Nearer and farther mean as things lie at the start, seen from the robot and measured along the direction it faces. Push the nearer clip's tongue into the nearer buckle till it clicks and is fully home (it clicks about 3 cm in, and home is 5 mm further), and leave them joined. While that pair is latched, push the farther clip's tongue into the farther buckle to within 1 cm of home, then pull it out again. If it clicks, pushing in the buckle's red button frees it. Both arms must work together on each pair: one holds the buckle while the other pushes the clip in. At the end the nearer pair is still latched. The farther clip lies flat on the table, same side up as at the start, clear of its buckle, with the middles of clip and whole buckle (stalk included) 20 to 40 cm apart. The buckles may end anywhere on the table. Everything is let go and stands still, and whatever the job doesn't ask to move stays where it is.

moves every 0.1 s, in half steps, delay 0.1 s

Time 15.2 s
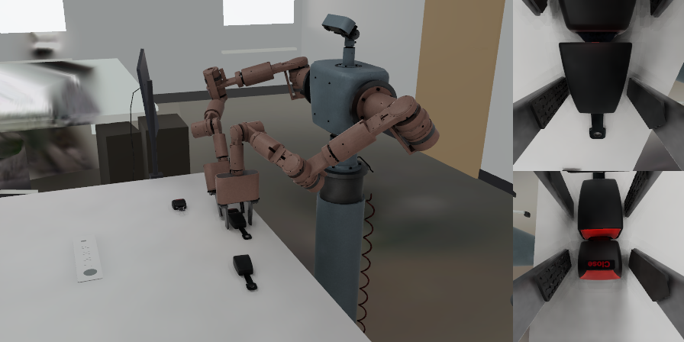C520 R478708710517587454406501467075e461622817 L484711692501600499594499533076e529638641

R487454525 L500426481504502501500
R481436536 L501406462506502502500
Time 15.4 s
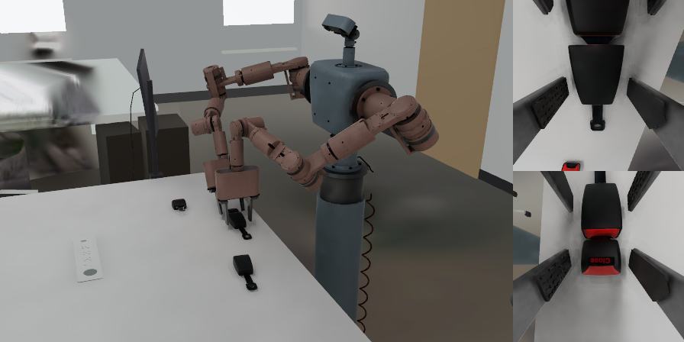C520 R478707711517587454406501467075e461621818 L484708692501600499594499533076e528637641

R455440541502502501500 L502440418511502504500e511524421
R433450544504502501500 L505480387516504504500e532558393
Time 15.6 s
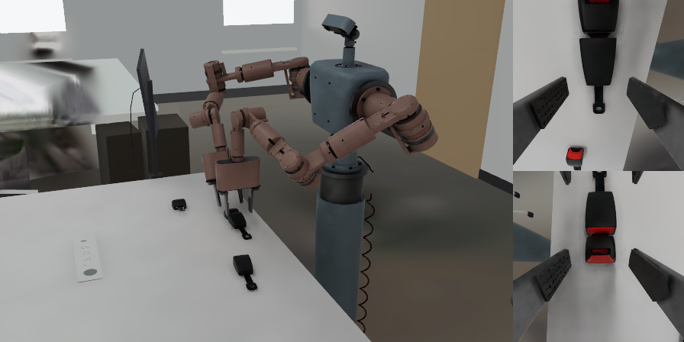C520 R475699715518587454406501467075e460616822 L485696688500600503595499531076e527635634

R416476538506502502500 L509508369516502502500
R407496533507504505500e503508510 L508510371518502504500
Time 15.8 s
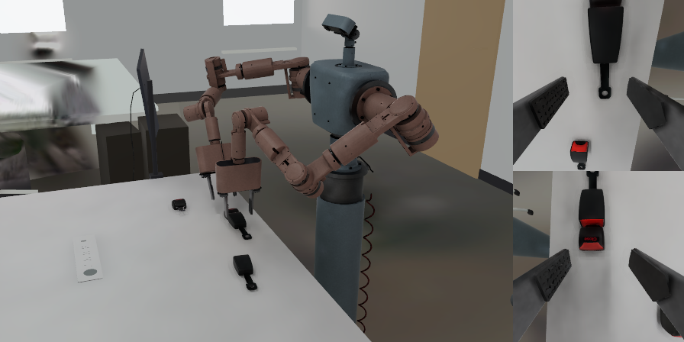C520 R468695719517588455406501467075e460613825 L485695676499600509596498529076e531640623

R406508530507504505500e502516501 L511512370517500506500
R409510529506504502500 L511512368517500506500e569544397
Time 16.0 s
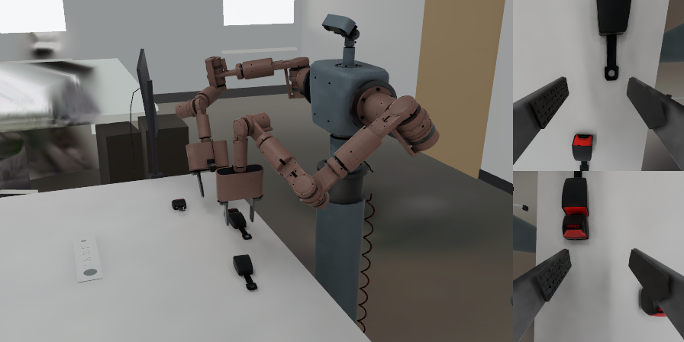C520 R458695723515589457406500467075e460613826 L486696663497599515596499528076e536645610

R409512529506504500500 L511512368518502504500e571538409
R408510526508504503500 L513512371518500504500
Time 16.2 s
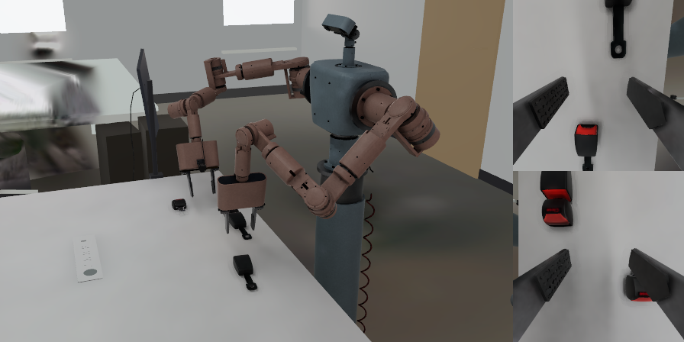C520 R448696726513590459405500468075e460614825 L487697650495598522597499526076e543648600

R415510524508504503500 L512512373518500504500
R420508522506504502500 L511510374516500504500
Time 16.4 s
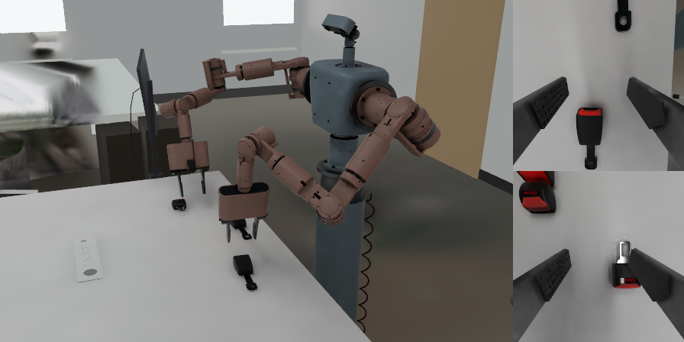C520 R441697728513591461405500469075e460614824 L488698640494596526597499525076e548650593

R439506516 L509508399512500502500
R457504512504502501500 L506506424509498503500
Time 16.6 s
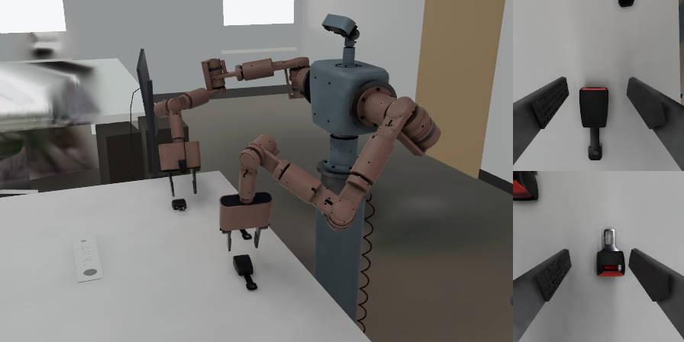C520 R433698731511592463405499470075e460614821 L489698628493594532597499523076e555650585

R481502506 L504504461
R496500501e502510494 L503502486e504504501
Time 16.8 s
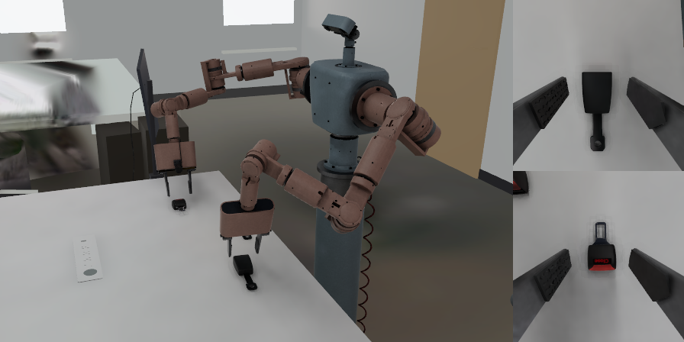C520 R428698732511593464404500470075e460614819 L490699619492593536597500524076e559650580

Re503510499 Le497504508
hold
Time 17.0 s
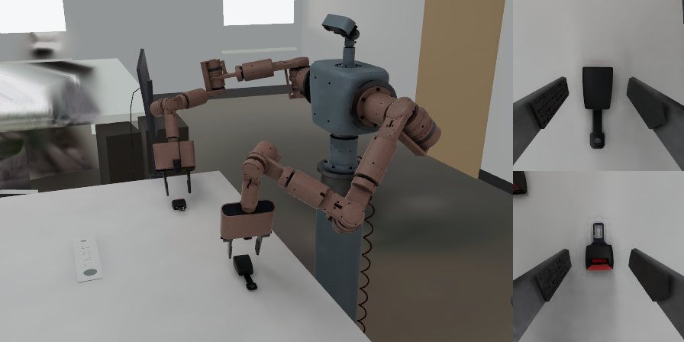C520 R427698732510593464405499470075e460615818 L490699619491593536597500524076e560650580

hold
hold
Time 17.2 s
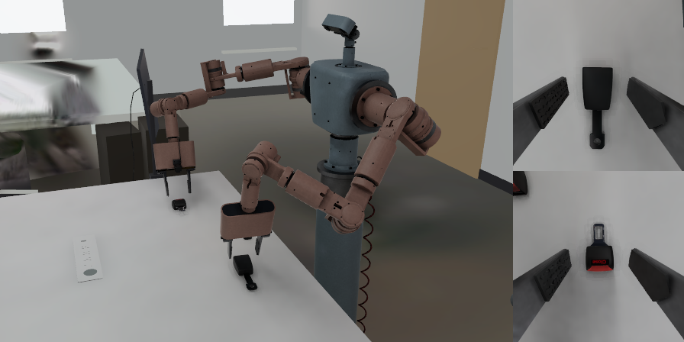C520 R427698732510593464405499470075e460615818 L490699619491593537597500524076e560651580

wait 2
R498506499 L500506500
R500514500 L498512499
R501518498 L500516500
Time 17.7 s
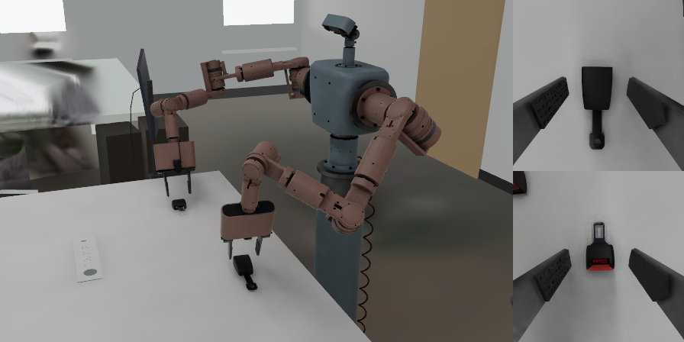C520 R427699732511593464405500470075e460616818 L490700619491593536597500524076e560651580

R501518498 L500516500
R500518500500498500500 L500516500
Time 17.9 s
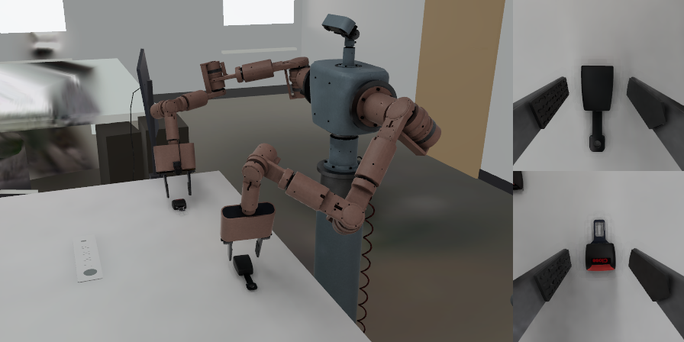C520 R427700732511593464404500470075e460617818 L490701619491593536597500524076e561652580

R502518501 L500516500
R503518499 L500516500
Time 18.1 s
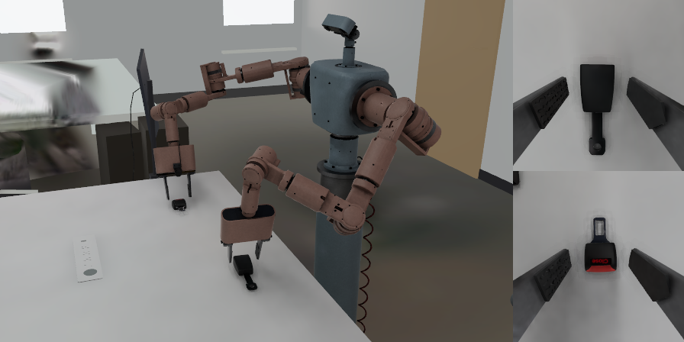C520 R427702732511593464405500470075e460618817 L490703618491593536597500524076e561652581

R501516498 L500516500
R501516498 L499516502
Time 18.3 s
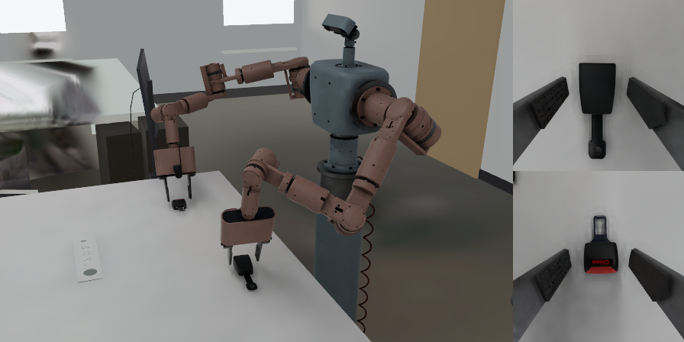C520 R428704732511593464405500470075e460618817 L490704618491593536597500524076e561653581

R500518500500498500500 L501516503
R500518500 L502516501501502498500
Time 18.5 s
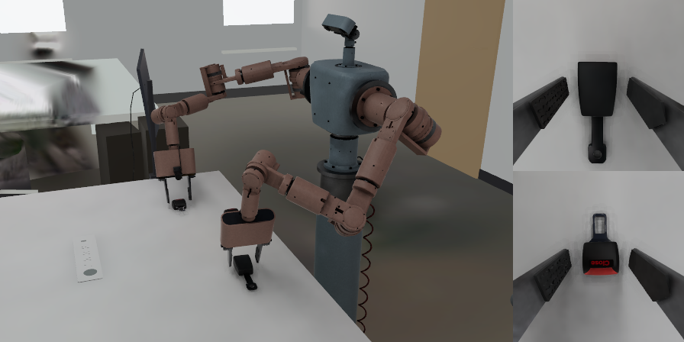C520 R427705732511593465405500469075e460619817 L490706619491593536597500524076e562653581

R503518499 L500518500
R503516499 L498516499
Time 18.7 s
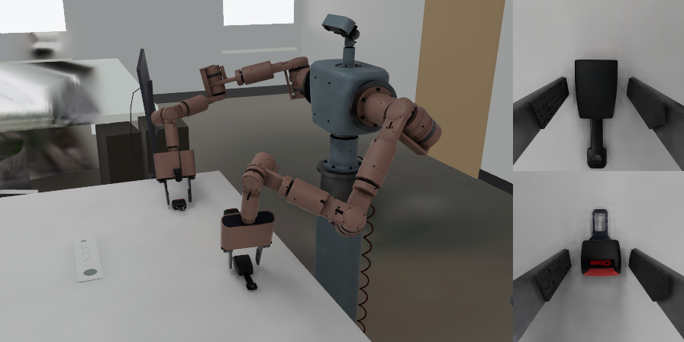C520 R427707732511593465405500469075e461620816 L490708619492593537597499523076e562654581

R500518500500498500500 L499514502
R500512500 L500510500
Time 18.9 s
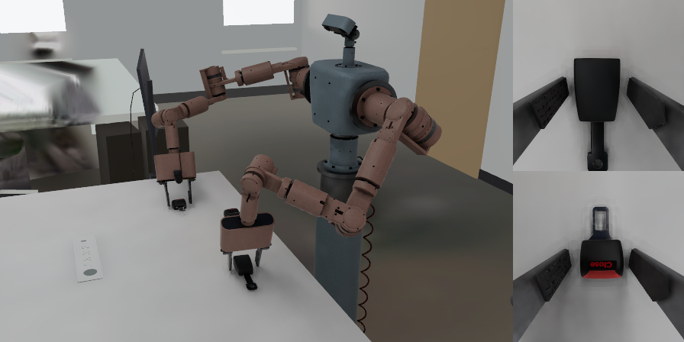C520 R428709732511593465405499468075e461621816 L490709619492593537597499523076e562654582

L500504500
hold
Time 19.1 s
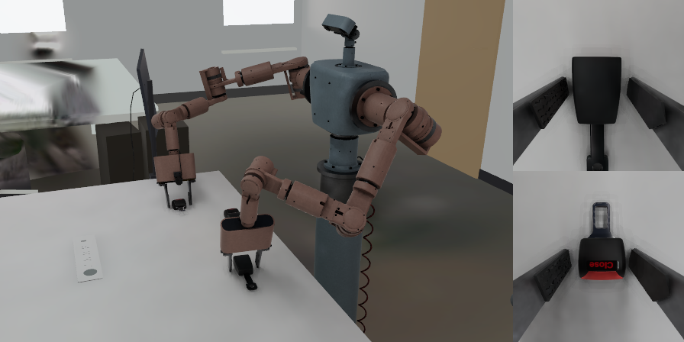C520 R428710733511593465405500468075e461622816 L490710619492593537597499523076e562655582

hold
R500498500498500499460 L500500500500500500460
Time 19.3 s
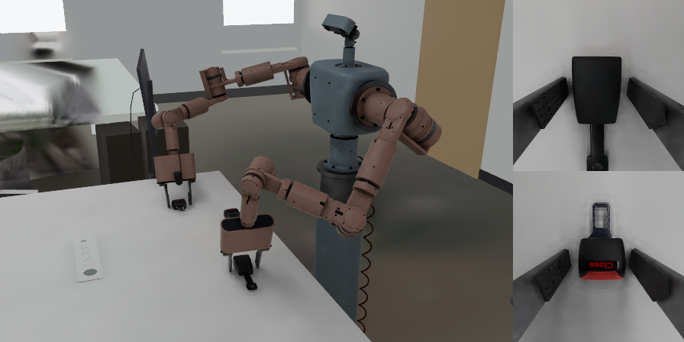C520 R428710733511593465405500468075e461622816 L490710619492593537597499523076e562655582

R500500500498500499460 L500500500500500500460
R500500500500500500460 L500500500500500500460
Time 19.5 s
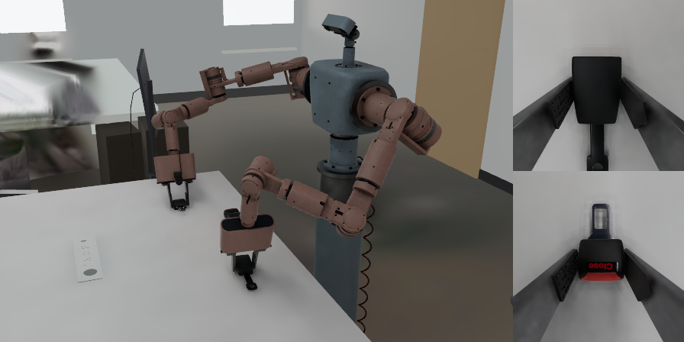C520 R428710732512593465405499468053e461622816 L490710619492593537597499523054e562655582

R500500500500500500460 L500500500500500500460
R500500500500500500460 L500500500500500500460
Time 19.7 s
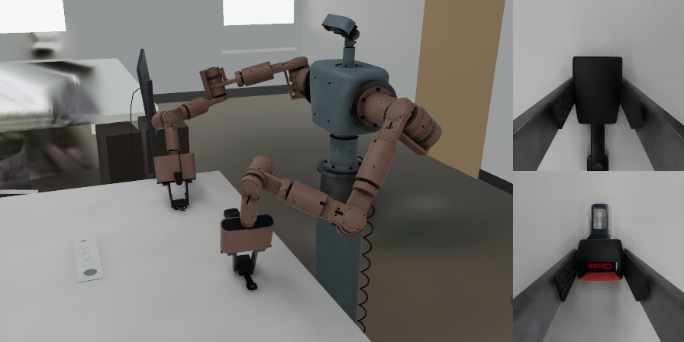C520 R428710732512593464405499468051e461622816 L490710619492593537597499523050e562655582

R500500500501500498460 L500500500500500500460
R504490495 L491484518
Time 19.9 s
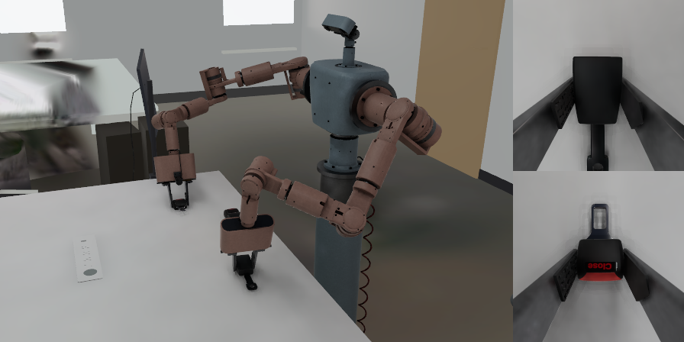C520 R428710732512593464405500468051e461622816 L490710619492593537597499523050e562655582

R508480490 L481468536
R519468477 L459464572500498500490
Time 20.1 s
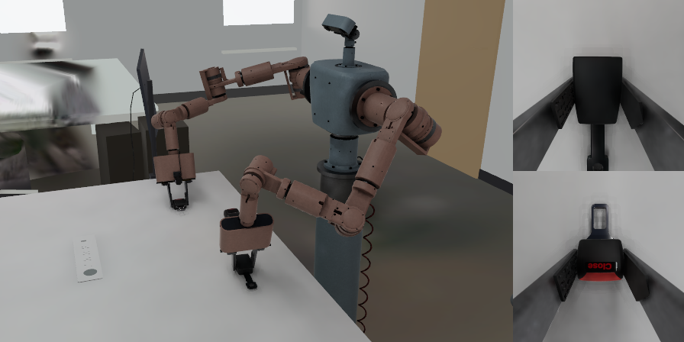C520 R427710732512593464405500468051e461622815 L489710619493593536597498524050e561655582

R529462466 L442468602500494500490
R542474449501496503490 L433480620500496500490
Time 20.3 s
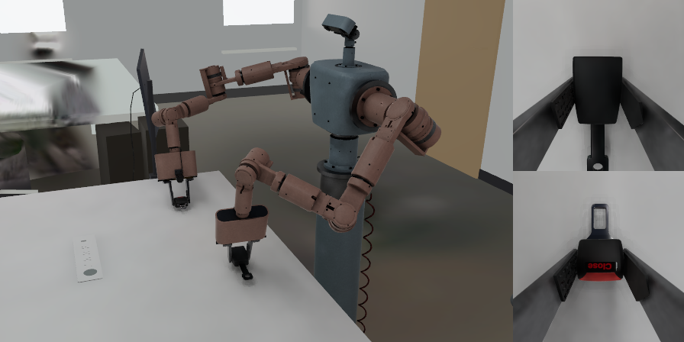C520 R430706729512593464405500469051e461620815 L485706628493593536597498526050e555653588

R550486437 L432492624500496500490
R557496429 L431496626501494503490e437492605
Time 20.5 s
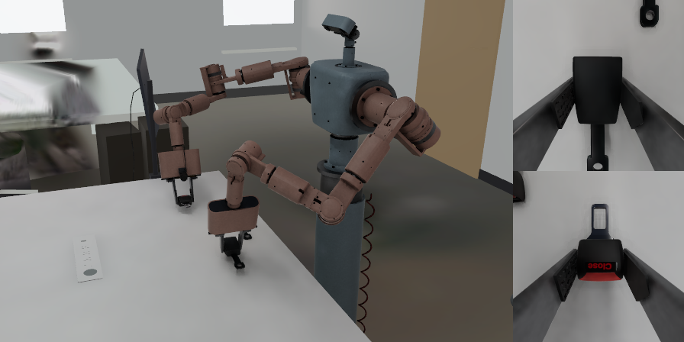C520 R435703724512593465405500468051e460619813 L478705641492593536596497528050e548652596

R556500429 L430496628501494503490e442486607
R545508433e510520448 L434500629
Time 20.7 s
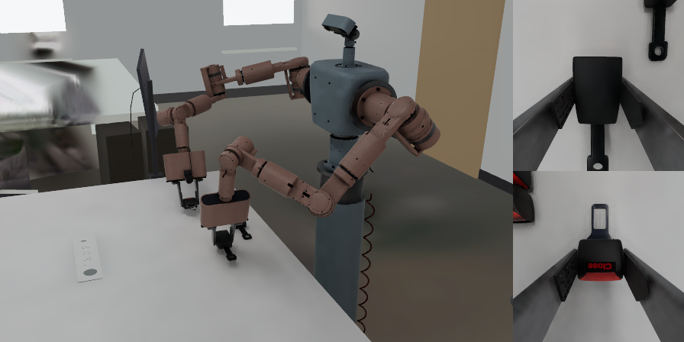C520 R440703717512593465405500468051e461619808 L471705653491593536595498530050e542651606

R535514438e513524445 L436500626500496500490
R523512453 L453508596
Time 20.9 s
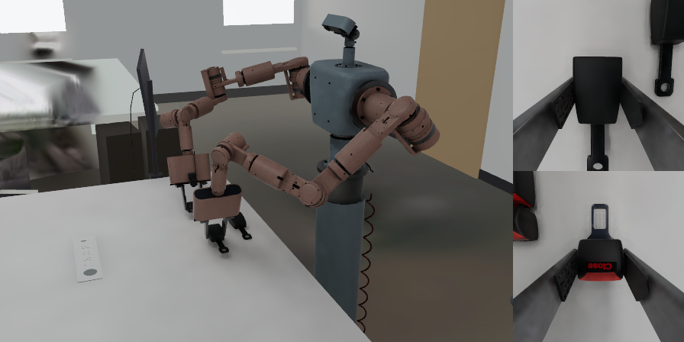C520 R444704710511593465405499467051e462620804 L464705665490593536595497532050e536648615

R516510467 L469514569
R506506483 L486510533
